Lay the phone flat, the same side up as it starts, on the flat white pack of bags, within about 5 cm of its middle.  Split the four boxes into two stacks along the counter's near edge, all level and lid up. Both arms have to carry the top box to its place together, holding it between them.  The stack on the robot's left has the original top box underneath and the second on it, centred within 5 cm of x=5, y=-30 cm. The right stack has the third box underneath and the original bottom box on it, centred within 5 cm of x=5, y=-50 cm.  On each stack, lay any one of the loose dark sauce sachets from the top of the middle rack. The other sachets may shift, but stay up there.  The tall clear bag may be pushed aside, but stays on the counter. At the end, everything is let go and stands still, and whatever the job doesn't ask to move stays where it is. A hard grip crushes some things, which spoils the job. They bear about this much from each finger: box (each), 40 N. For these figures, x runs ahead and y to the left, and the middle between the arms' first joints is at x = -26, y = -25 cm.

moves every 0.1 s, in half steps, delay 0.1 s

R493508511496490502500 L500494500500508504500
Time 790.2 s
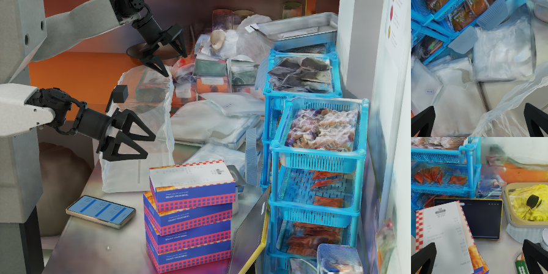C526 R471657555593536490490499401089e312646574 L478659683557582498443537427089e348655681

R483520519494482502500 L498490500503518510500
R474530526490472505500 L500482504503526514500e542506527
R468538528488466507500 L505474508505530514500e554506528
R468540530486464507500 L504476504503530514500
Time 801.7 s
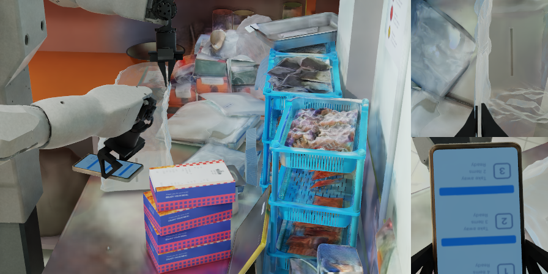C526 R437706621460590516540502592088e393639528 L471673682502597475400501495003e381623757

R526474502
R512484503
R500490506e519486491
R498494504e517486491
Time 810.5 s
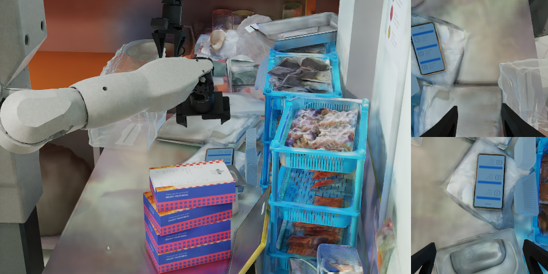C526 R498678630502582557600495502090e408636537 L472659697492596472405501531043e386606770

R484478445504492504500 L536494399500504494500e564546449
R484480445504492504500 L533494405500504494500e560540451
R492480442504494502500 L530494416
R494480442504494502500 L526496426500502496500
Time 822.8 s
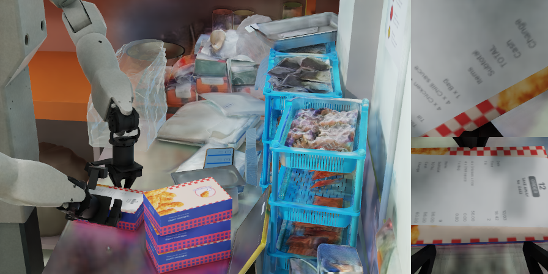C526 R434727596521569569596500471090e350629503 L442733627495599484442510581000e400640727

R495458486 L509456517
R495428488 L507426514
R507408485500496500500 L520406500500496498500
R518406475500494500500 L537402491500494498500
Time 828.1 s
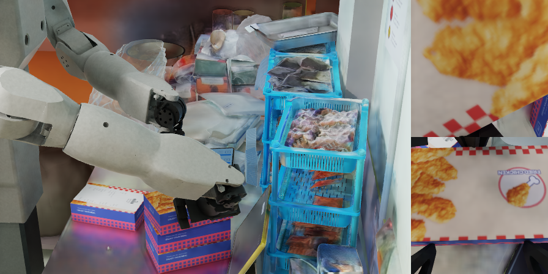C526 R495700554471572563592501540090e412616510 L481708584504599488402506520000e406648671

R492464547510496501500 L512454471491502493500
R494452549510496501500 L514440471493502492500
R496462550512496501500 L516450473493500492500
R496478550512496501500 L518464473493500490500
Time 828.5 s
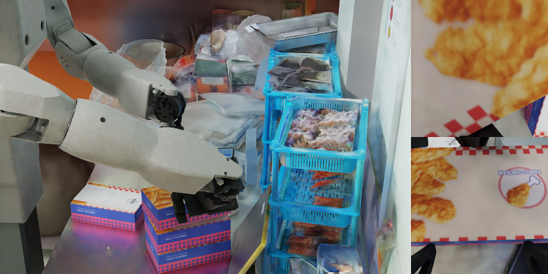C526 R494695554471572563592502540090e411613507 L480703583503599488402506521000e406648671

R494488551512496501500 L514476475493502490500
R492490551512496501500 L512478475493502492500
R492490551510496501500 L512478475493502492500
R492492551510496501500 L512478475493502492500
R492492551512496501500 L512478475493502492500
R492490551512494501500 L512478475493502492500
R477490562512500501500 L501480486493506492500
R459490571510506501500 L488480499493512492500
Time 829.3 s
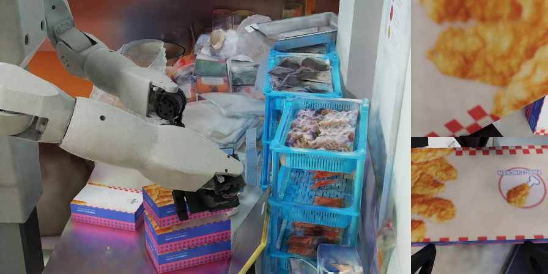C526 R494694554472573563592501540090e409613505 L481702584504599487403507521000e406648673

R440494583512514503500 L475482512494518494500
R428496588512516503500 L463484517494522494500
R425494590512516503500 L457484517494524496500
R423488590512516501500 L455484515492524497500
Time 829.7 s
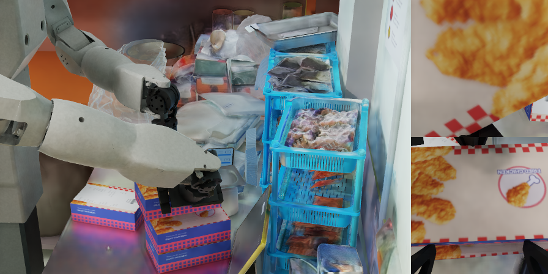C526 R484695561480573565596502527090e399612499 L474702592503599488406507534000e403649683

R427484592514518501500 L455482515492524497500
R427482592514516501500 L453484516492524497500
R427482592514516501500 L449486514492524499500
R429480592516518501500 L447488516492522501500
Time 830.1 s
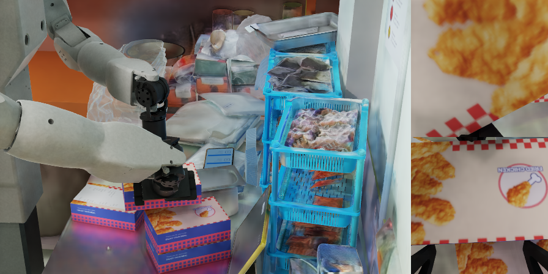C526 R472696570491574567599501513090e387611492 L467702601502599487412508547000e400650694

R429478590516518501500 L445490514492522501500
R429478590514518501500 L445494514492524501500
R429484590514516501500e448514498 L445500512492524501500e488492555
R431488589516514501500e448520502 L443508512492522501500e486490555
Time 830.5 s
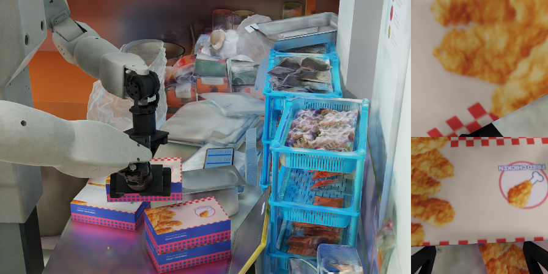C526 R460697578500574567600501498090e377610489 L459702609500599487420508559000e397649705

R435494591516516499500 L447514514492522501500
R435496589514516499500 L445518512492522501500
R436496585514516499500 L442520506490522501500
R438496585516516499500 L440522507490522503500
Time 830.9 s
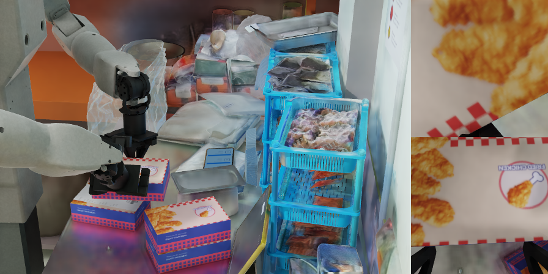C526 R448703586511574567599499485090e368612489 L452706618500599487429509570000e394647716

R442496585516516499500 L440522507490520503500
R450492580514512499500 L446520502492518503500
R465484571514508499500 L456512495492514503500
R481484564514506497500 L465514487492512503500
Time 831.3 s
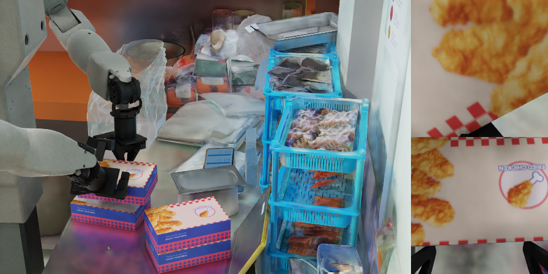C526 R438708593517574566597500475090e362615490 L445711624497599488437508577000e391645722

R488486557514504497500 L470514480490508503500
R492488555514504497500 L470516480490508503500
R492486553514502497500 L470514478490506503500
R496482550514500495500 L472510476490506503500
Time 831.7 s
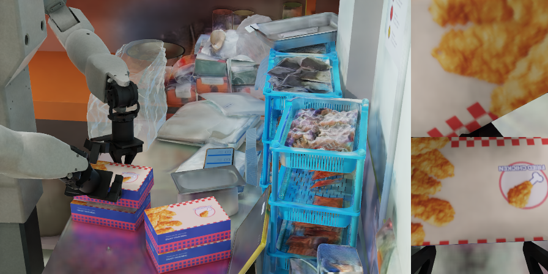C526 R435711595519573565596500471090e360617491 L443715626497599488440508580000e389645724

R501482546514500495500 L476510472490504503500
R505482544514500495500 L480510469492504503500
R505484544514498495500 L480510469492504503500
R505484544514498495500 L479508467490504503500
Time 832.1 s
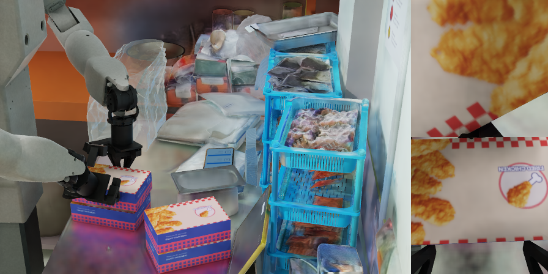C526 R434714596520573565596500470090e359618492 L443718627496599488441507580000e389644725

R507480542514498495500e495518514 L481502465490502501500
R507474540512498497500e495514512 L481496465490502501500
R505472540512500497500 L479492463490502503500
R505472540512500497500 L479492463490502503500
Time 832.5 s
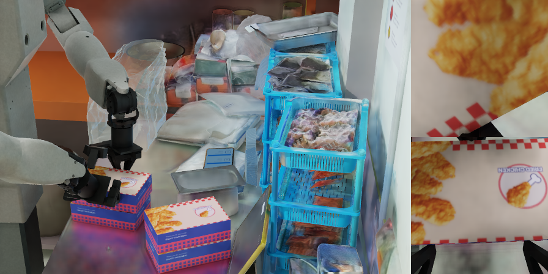C526 R434714596520573566596500471090e358619493 L443719627497599488441508580000e389645725

R505472540512500497500 L479492461490502503500
R507472538512498497500 L479492463490502503500
R505472540512498497500 L479492463490502503500
R507472540512500495500 L479492463490502503500
R504478530512500495500 L486494471490502503500
R501486518512498497500 L491496481490502503500
R501492508512498497500 L497498488490502503500
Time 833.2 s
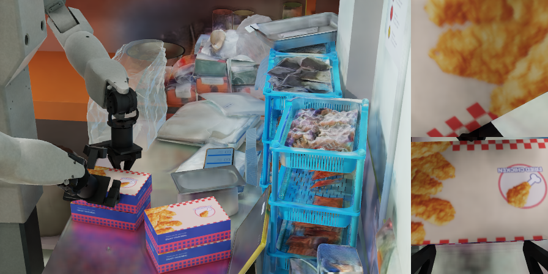C526 R434714596521571567596500470090e358619493 L443720627497599488441508581000e389644725

R498498498508500497500 L504498498490502503500
R493494490 L507494508494502500500
R493490483 L509490517
R495458482 L509456513
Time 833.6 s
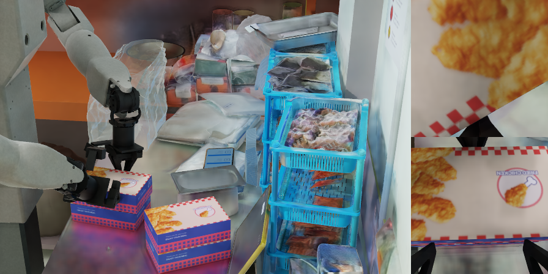C526 R434713596522568570596500471090e357617491 L443719627495598483442511581000e389643727

R499428482 L509426511500504500500
R518424477498496500500 L523422488500518498500
R535442465498492500500 L544436473502532496500
R551470456494492500500 L555458462502538496500
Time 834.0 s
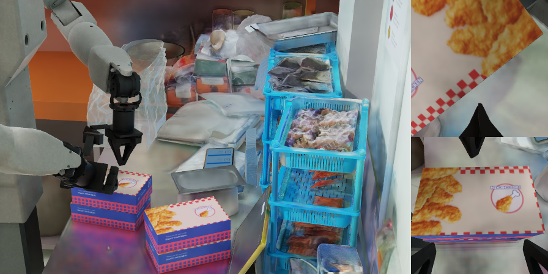C526 R436701591519568571596500473090e358611487 L445706628492599486453509588000e394641728

R557484458494492500500 L555472452500538496500
R559496457494490500500 L552484450502534496500
R563496457496490500500e527508508 L552486450502532498500
R567496461498488498500e529514512 L550488450502524498500
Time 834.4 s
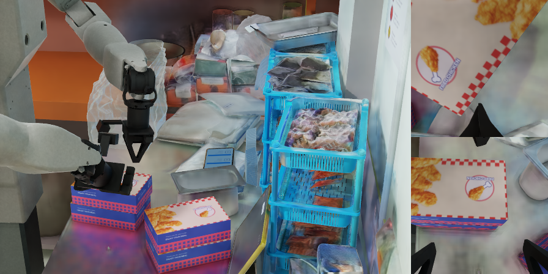C526 R447699582513571569598501480090e364609486 L455703619490599489477508597000e407640719

R566496465498486498500 L550488450502516498500
R564500465498484500500 L549490452500508498500
R570498465500484500500 L545494453
R574500464500482498500 L537498453500492498500e537494455
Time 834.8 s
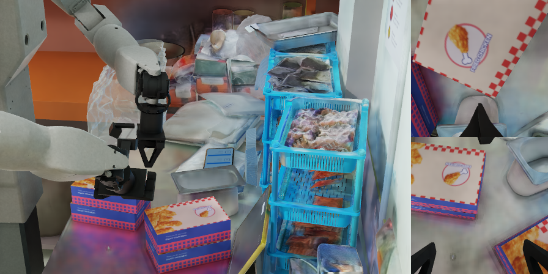C526 R459699574505572570600501492090e371612489 L464702611491599491484507598000e415640709

R574500466500480498500 L535500453500484500500e533494455
R572502470500478498500 L537500455500480500500
R572502470500480498500 L543498455498478498500
R572500470500480498500 L539500455498478498500
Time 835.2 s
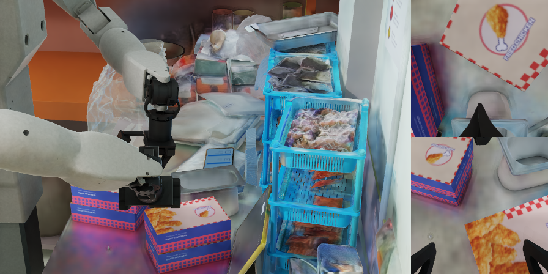C526 R472700567495572569600501507090e383615494 L470703603491599491472506596000e419640701

R572500470500478498500 L533502455498478500500
R572502470500478498500 L533502455498478500500
R568500477500482498500e566518549 L533500457498480498500
R549498488500488500500e545514537 L522498468500486498500
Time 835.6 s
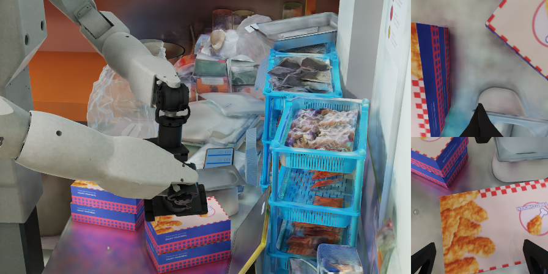C526 R484700559484573567597500523090e394617500 L476704596492599489458506591000e421640693

R538500493502490500500 L518498475500488498500e516492479
R527504490500490502500 L518500479498490500500e517492483
R529504488500492500500 L523498480498490498500
R527498492500492498500 L517498481500490498500
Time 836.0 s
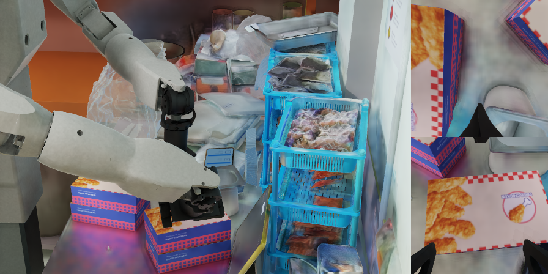C526 R490701556480572566596500529090e402619506 L480704593494599489452506587000e423639688

R520498496500494500500 L509498483500494500500
R516498497500496500500 L507498485498496500500
R514502497500496500500 L509498489
R512502495500494500500 L509500491500494498500
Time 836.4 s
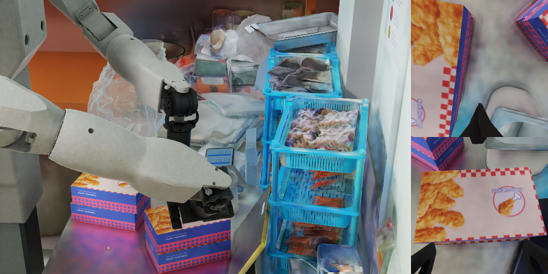C526 R494701555478572566595500532090e406619509 L481705590493599489449506586000e424639685

R514500497 L509498489500494498500
R516498497500494500500 L509498485498494498500
R510500499 L509496489
R506500504 L508496493e510494499
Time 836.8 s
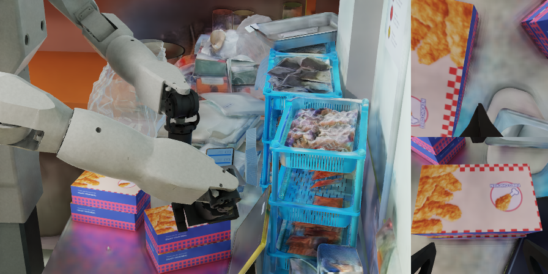C526 R496701553476572565594500535090e409619511 L482705589494599488446507584000e424639684

L504498498e510494501
L506496500
L504498498
hold
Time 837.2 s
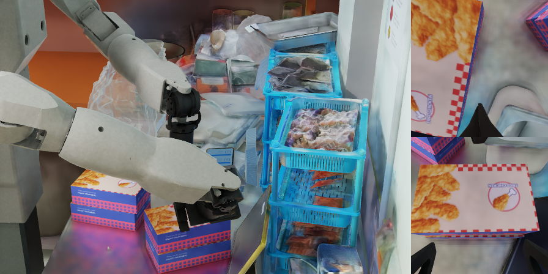C526 R496701554476572565594500535090e410619512 L483704588495599488446507584000e425638683

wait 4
R496522500 L502522496
R494544500 L503544490
R492558505 L502558494
R495558512 L495554488
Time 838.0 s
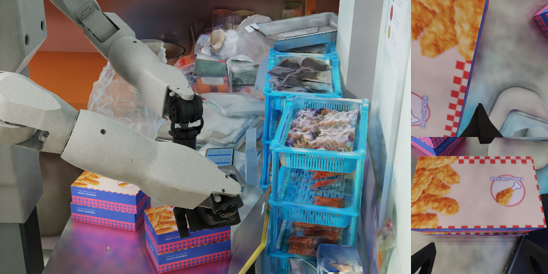C526 R496707553475573564593500536090e411620515 L485711588496599488444508583000e425638681

R495542516 L497538486
R493526519 L501524484
R490508525 L502506474
R486496529 L501494466
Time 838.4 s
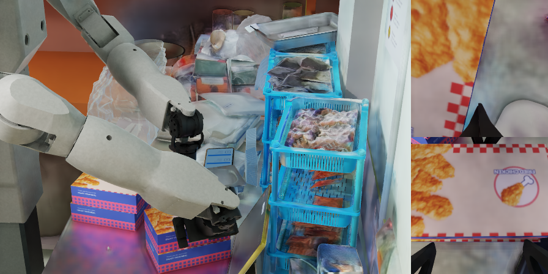C526 R495713557475572564593500536090e412622518 L484717586495599488444507583000e424639677

R482490531 L503486458
R479488536 L506482449
R481490540506496502500 L506484453494500496500
R483488541508496501500 L507478457492500497500
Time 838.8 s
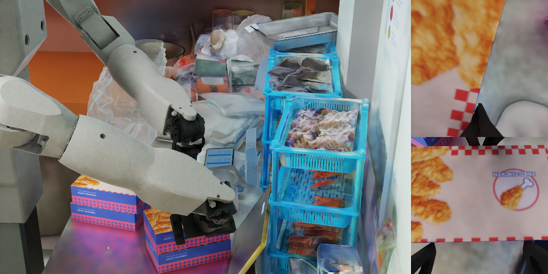C526 R494712555478575562594501533090e409622515 L484717584493600494445501583000e425638673

R487484545510496501500 L505472460490500497500
R487470543510496501500 L505458460490502495500
R487460543510496501500 L507444459488502495500
R489470543510496501500 L511452459488502495500
